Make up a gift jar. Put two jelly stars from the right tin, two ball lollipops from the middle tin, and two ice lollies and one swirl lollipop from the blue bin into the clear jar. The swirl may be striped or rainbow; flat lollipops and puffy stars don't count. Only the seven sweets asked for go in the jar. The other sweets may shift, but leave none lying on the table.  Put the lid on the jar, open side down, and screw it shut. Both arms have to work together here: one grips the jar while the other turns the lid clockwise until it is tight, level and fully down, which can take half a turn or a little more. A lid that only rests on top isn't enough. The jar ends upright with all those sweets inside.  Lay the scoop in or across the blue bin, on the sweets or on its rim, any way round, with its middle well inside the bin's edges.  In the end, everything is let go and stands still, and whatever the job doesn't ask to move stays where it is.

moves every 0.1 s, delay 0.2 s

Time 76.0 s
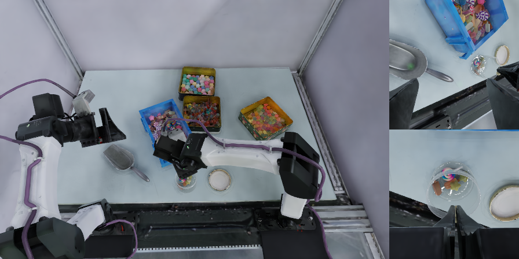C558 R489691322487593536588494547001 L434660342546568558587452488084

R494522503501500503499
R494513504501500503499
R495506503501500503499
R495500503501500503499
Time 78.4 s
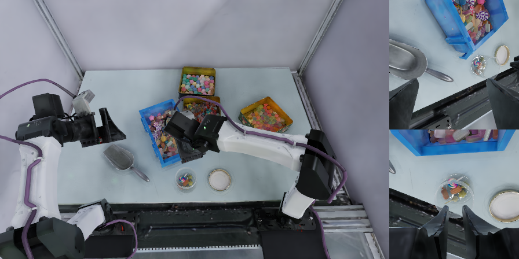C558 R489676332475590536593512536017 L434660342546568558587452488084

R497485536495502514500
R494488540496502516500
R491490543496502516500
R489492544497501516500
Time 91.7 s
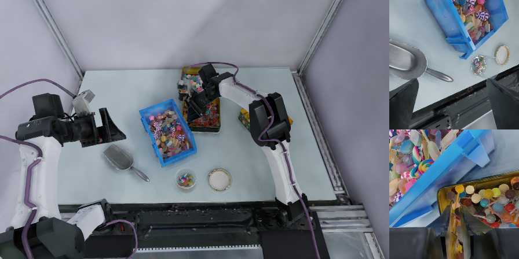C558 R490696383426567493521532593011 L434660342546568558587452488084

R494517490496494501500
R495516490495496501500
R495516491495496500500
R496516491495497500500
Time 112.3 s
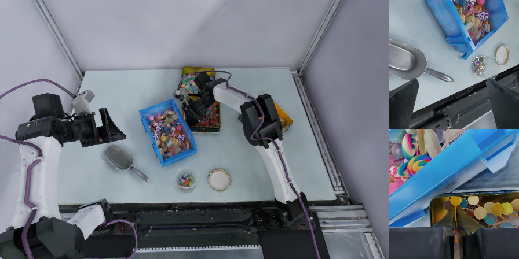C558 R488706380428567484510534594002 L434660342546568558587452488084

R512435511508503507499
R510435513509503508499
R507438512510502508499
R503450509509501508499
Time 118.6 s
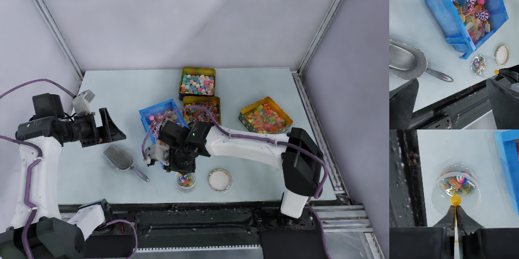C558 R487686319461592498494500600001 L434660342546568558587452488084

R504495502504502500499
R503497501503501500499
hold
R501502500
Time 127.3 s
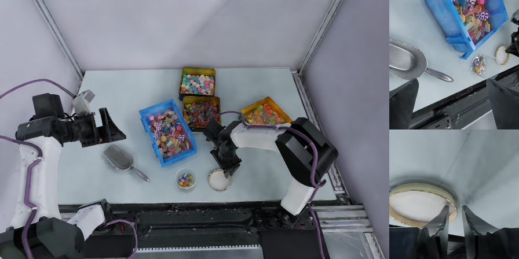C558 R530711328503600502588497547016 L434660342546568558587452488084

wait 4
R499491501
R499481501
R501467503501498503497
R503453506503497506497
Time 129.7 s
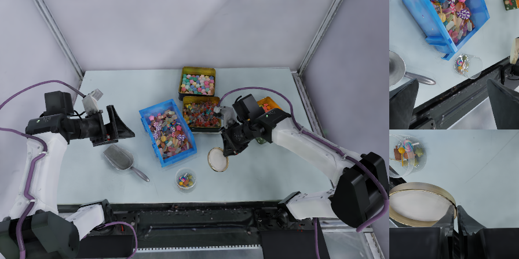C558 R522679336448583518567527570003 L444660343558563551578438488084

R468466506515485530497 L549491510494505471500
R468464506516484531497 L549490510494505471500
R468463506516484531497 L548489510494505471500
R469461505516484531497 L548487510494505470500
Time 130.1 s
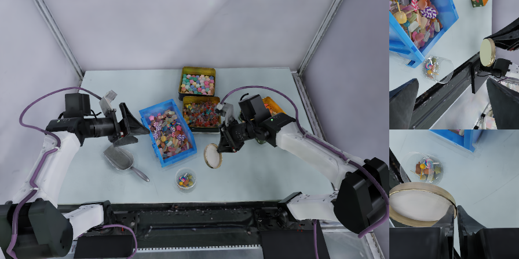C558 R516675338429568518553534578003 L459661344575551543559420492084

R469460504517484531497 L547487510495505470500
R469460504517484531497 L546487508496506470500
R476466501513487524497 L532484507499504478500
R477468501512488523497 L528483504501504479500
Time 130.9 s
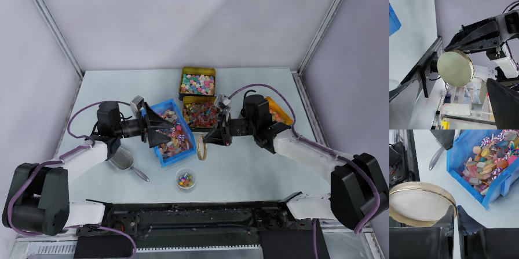C558 R504666342406531513524534591003 L481660347593520532520402502084

R482476498509490517497 L510487500504500489500
R484477496509491515497 L508490499504500491500
R487479494508492512497 L506492499503499493500
R488480493508492511497 L504495500503499496500
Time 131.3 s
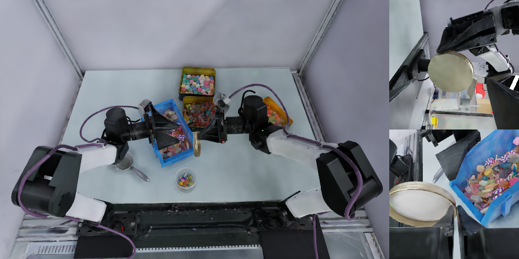C558 R500664345402517509515532593003 L487660346595510528508400505084

R488482492507492510497 L502496501503498497500
R487485491507491510497 L501497501503498498500
R489488490505492508497 L501499501502498499500
R492488488504493507497
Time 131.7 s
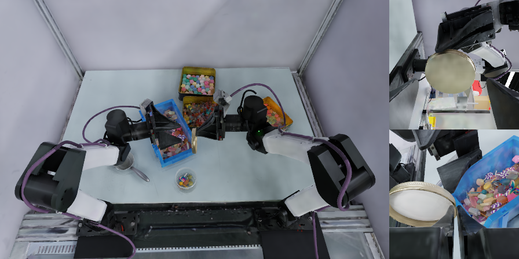C558 R497661347400507507509528596003 L488658345596504527503400504084

R494488488504494505497 L501502501
R495489488503495504497 L500502502
R496491488502495503497 L500501502
R496493488502495502497
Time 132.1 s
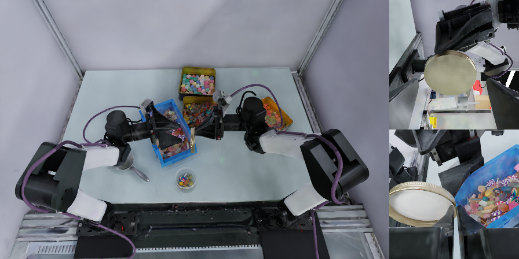C558 R495660347400503505505527596003 L489658345596503527503400503084

R497495490501496501497
R498496494
R500496497
R501496499
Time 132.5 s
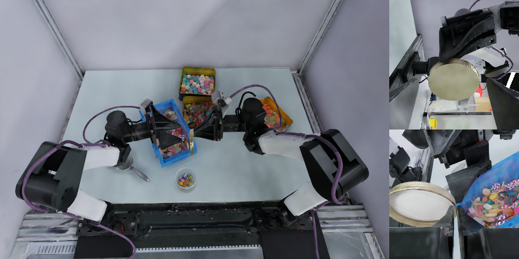C558 R494659345400501501501526597003 L489658346596503529503400502084

R501496499
R501497500
hold
hold
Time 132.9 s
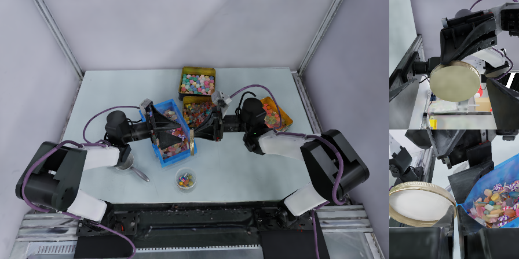C558 R494658344400500500500525597003 L489658346596503529503400502084

hold
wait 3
L508498501500503500500
L516497502500505500500
L523495504501507500500
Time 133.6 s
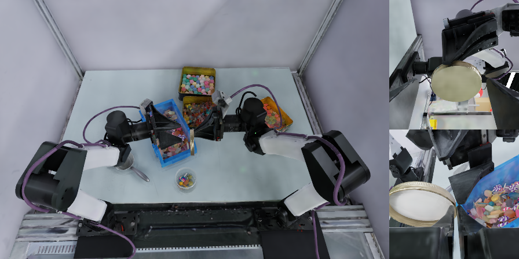C558 R494658344400500500500525597003 L489658346596503529503400502084

L525493507501507500500
L517493508501504500500
L513495504501504500500
L512498501500503500500
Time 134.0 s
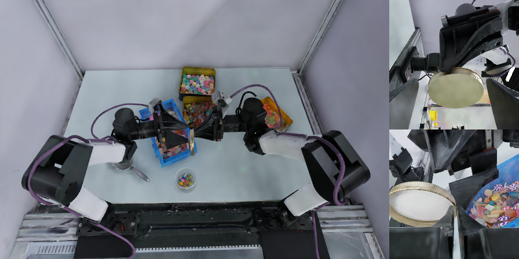C558 R494658344400501500500525597003 L495658345598503521503400502084

L510498498500503500500
L507497496
L503496496501502500500
L501496498
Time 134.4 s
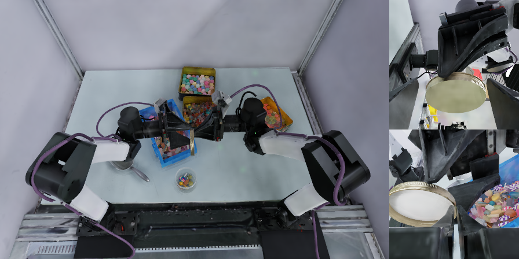C558 R494658344400501500500525597003 L498658344598504518503400503084

L501496496
L501496494
L500496491
L500496491
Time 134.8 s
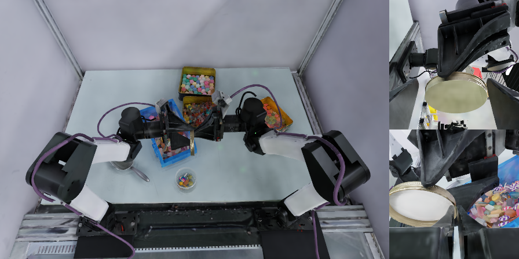C558 R494658344400501500500525597003 L499658343599504516503400503084

L499497493
L500498496
L499498498
L499499498
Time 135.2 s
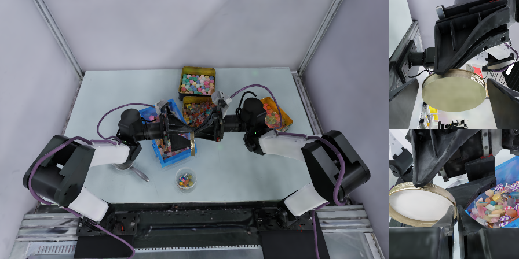C558 R494658344400501499500525597003 L499657341599503516503400502084

L499498498
L499499499
L499499499
hold
hold
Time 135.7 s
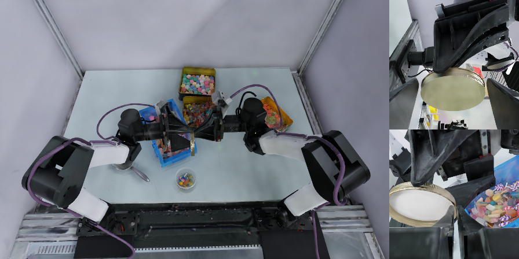C558 R494658344400501499500525597003 L499657340599503516503400502084

hold
L500500500500501500460
L500500500500501500460
L500500500500501500460
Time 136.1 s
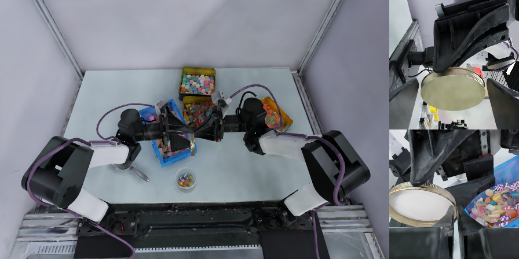C558 R494658344400501500500525597003 L499657340599504516503400502083

L500500500500501500460
L500500500500501500460
hold
hold
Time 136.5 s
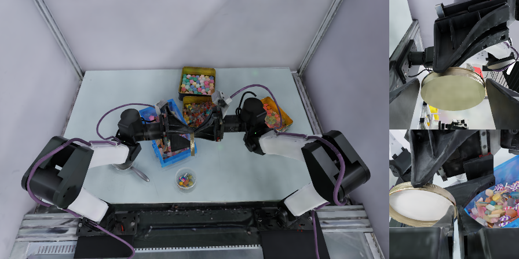C558 R494658344400501500500525597003 L499657340599504516503400502081

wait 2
R500500500501500500521
R500500500501500500521
R500500500501500500519
L501499502
L501499504
L501499504
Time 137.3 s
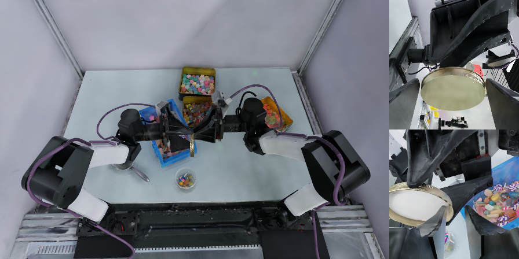C558 R494658344400501500500525597023 L499657339599504514503400502081

L501499504
R510499499 L501500504
R520500499 L500500503
R530501497500500500540 L498500502498496503490
R537501494500499500540 L495499500496495506490
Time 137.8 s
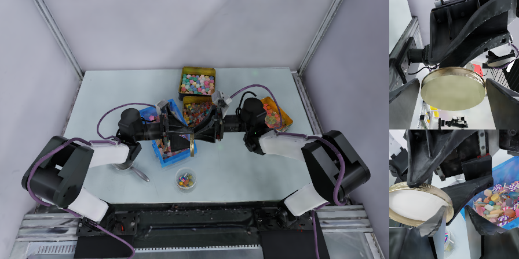C558 R495659344400501501501525597023 L499657340599504514503400502081

R530503486501503497540 L492498498493491511490
R521507480501508494523 L489496497492489515490
R514513474501513490518 L488499495489487519490
R512519475500518488508 L487507496486485522490
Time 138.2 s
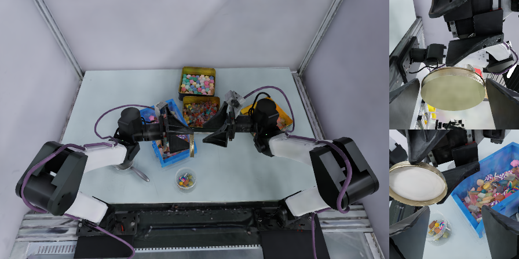C558 R505659345400502506506524597071 L498657339598510517509401506081

R510528477498522486500 L487518494482484524490
R511535479496524484500 L488525492480484525490
R512537483496526483500 L490527488480485525490
R513537485496528483500 L490526488481485525490
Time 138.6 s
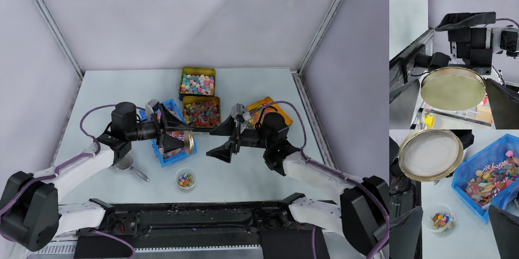C558 R508660335402508520521517596084 L495654339592527529523404517081

R512537487496529483500 L490524488483484525490
R512538489496530482500 L489522488484484525490
R510541488497532484500 L489521488484483524490
R508544486498535487500 L488520489484482524490
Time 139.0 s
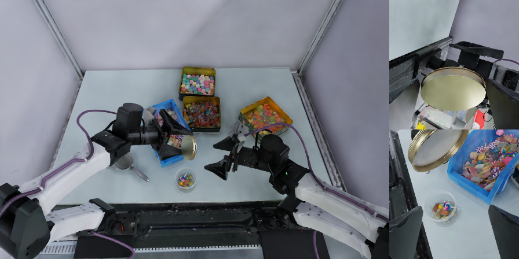C558 R508666326410518539541512590084 L494659336579552533540416536081

R511537495499530490500 L488517492487485518490
R507531499501530494500 L488516494488486516490
R502522504504532499500 L489517495489486515490
R492521493505528502500 L491516493489487516490
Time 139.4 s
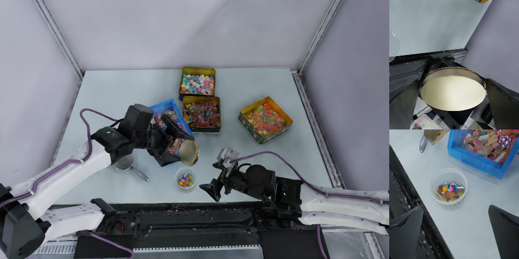C558 R507678316421530553557505582084 L493663333563569534550430550081

R486521487506527504500 L493514493489488516490
R485513492507529509500 L492513494489487516490
R481505492507529512500 L491514494489486516490
R472501492508528516500 L489516492488485518490
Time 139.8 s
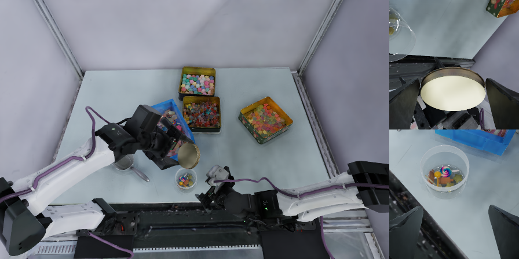C558 R505692311436536568570491571084 L492666331550580532554442561081

R468503495510528518500 L488517490487484520490
R479503500508524516500 L489515493490486516490
R486507509511520515500 L487516492489486518490
R489506516514516516500 L485517491488484520490
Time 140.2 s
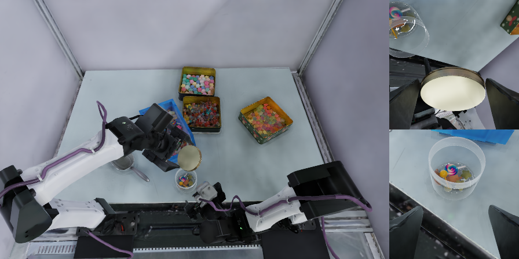C558 R497699307451528582583488554084 L492669330535590527555457572081

R488507518514513514500 L487518491487484522490
R488505516513511513500 L487521489487484522490
R490490513508509514500 L483527489490486519490
R492484509505507512500 L482529489492488516490
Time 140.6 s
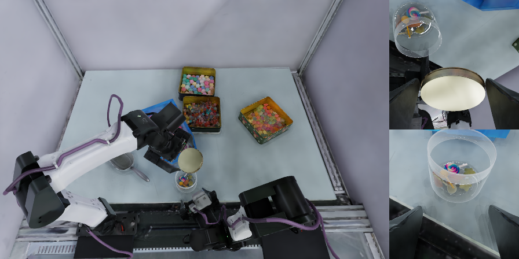C558 R493707309459515590589487543084 L492673329519596519552474581081

R495484505502505509500 L483527490495491512490
R497488504501504506500 L485527491496493511490
R499493504501504504500 L485524491496495510490
R499494504501504503500 L487523492497495509490
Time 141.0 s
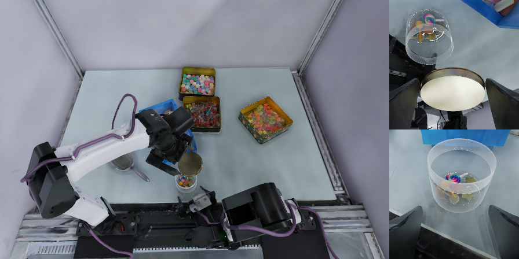C558 R491705311461508592591493540084 L490679328507599513547485587081

R499496503501503503500 L488520494498496508490
R500498502 L489521494498496507490
L490520495498497507490
R501503501 L490521495498497507490
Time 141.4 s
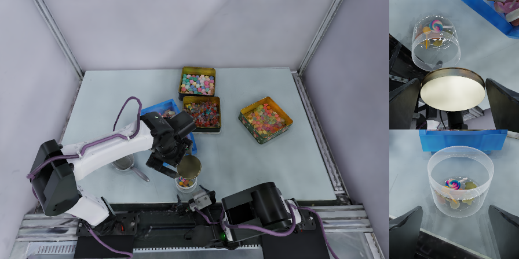C558 R491703312463506593593497537084 L489683327503599511545489589081

R501504500 L490520495498497507490
R501504500 L490517495499497506490
R500502500 L490514495499497506490
L490511495499497506490
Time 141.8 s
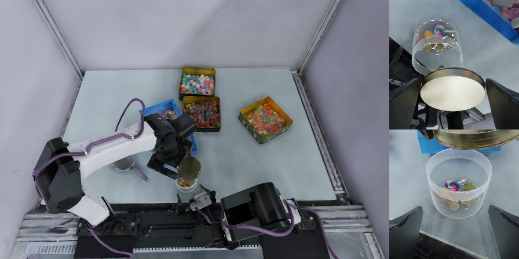C558 R491703312464505593593497536084 L489685327501600510544491589081

L490510495499498506490
L490510494499498506490
L490509494500498505490
L490509494499498505490
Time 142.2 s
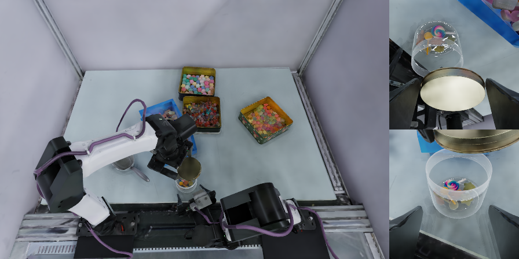C558 R491703312464505593593496536084 L489687327501600509544491590081

L491506496499499504490
L495502499
L497500499
L498500499
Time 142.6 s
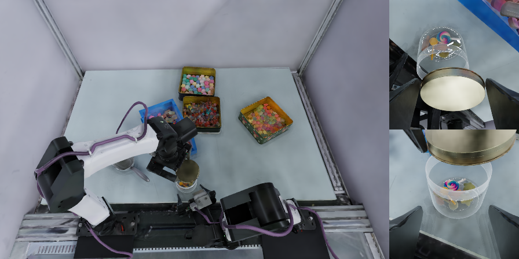C558 R491703312464505593593496536084 L488689326497600509543493590081

hold
hold
hold
hold
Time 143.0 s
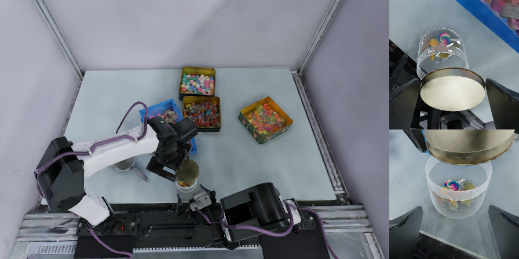C558 R491703312464505593593496536084 L487689326497600509543493590081

hold
hold
R497504504500502500500
R493508509500503500500
R493508508500503500500
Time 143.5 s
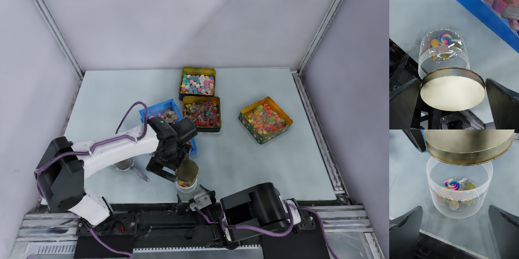C558 R491704312463506593593496537084 L487689325496600509543494590081

R492505508499503501500
R492502507499503502500
R493501505
R494501507 L500501500
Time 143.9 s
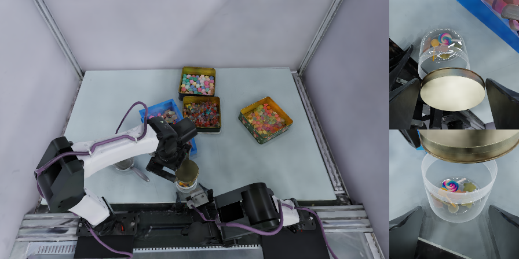C558 R490706315467506594594495534084 L487689325496600509543494590081

R497502507500502500500 L500501500499500499490
R497501506
R497500506500502502500 L500502499
R497498506499502502500 L501503498
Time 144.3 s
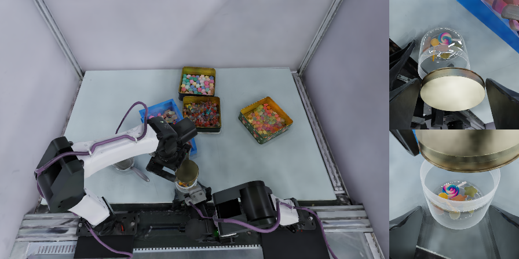C558 R489707317469506595595496531084 L487689325496600509543494590081

R497498505 L502502498498501498490
R499498504 L502501499
R501497502 L503499500
R500497501 L503499501
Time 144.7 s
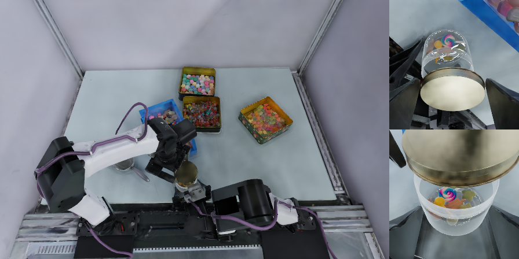C558 R489707320471506596596496529084 L486690324495600508543495590081

R500497500 L502499501
R500497500 L502499501
R501497500 L502500501
R501497500500501501460 L502500501
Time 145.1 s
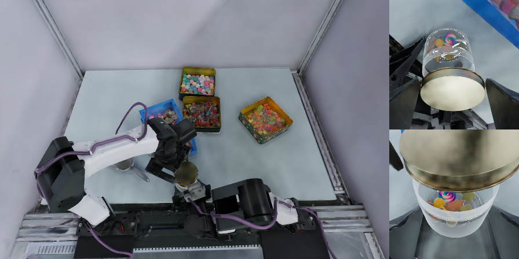C558 R489708320471507596596496529084 L486690324496600507543496590081

R500497500500501501460
R501497500500501501460
R501497500500501501460
R501497500500501501460
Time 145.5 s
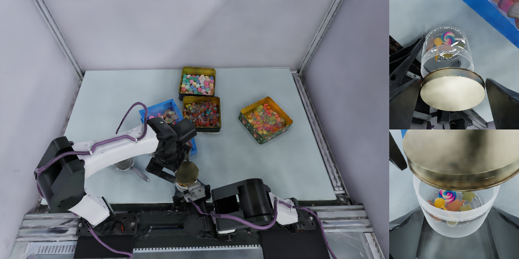C558 R489708320471507596596496529080 L487690324497600507544495590081

R501497500
R501497500
R501497500
R501498500
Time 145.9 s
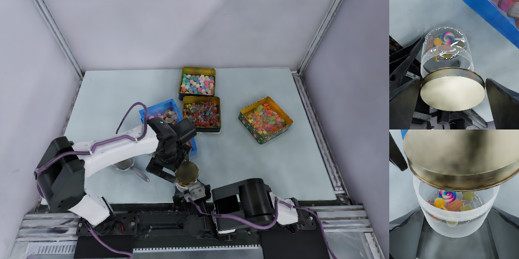C558 R489707320471507596596496529080 L487690324497600507543495590081

hold
hold
hold
L499503501500499501490
L499507502499499502490
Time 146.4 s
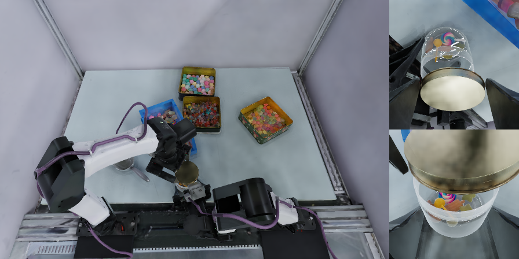C558 R489707320471507596596497529080 L487690324497600507543495590081

L499510502498499503490
L499512502498499504490
L499513500497499504490
L499512500498500504490
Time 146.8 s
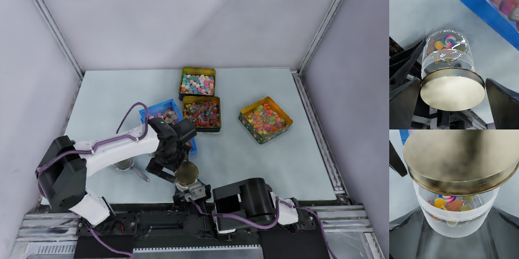C558 R489707320472506596596497528080 L487691325496600505543497590081

L499512500498500504490
L498512499498500504490
L498511499498500504490
L498510499498500504490
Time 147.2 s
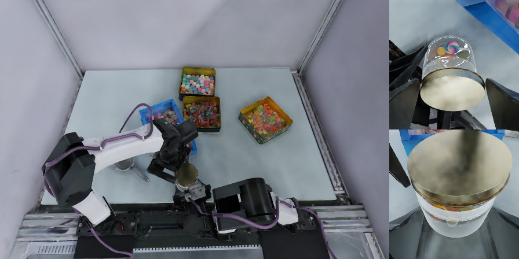C558 R489707320472506596596497528080 L486694324493600503543501590081

L498511499497500504490
L498512499498500504490
L498512500498500504490
L498510501499500504490
